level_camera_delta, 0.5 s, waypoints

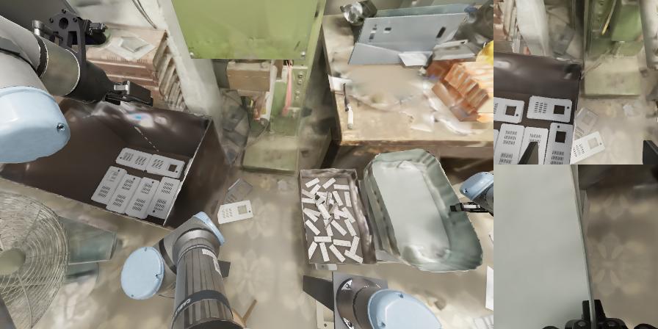R 690 769 185, -13 97 21, 99 13 -2, 6. L -308 330 361, 8 87 48, 99 0 -15, 88. Camera 760, -8 88 46, 100 9 0

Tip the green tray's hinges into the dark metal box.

R493550501500502500494
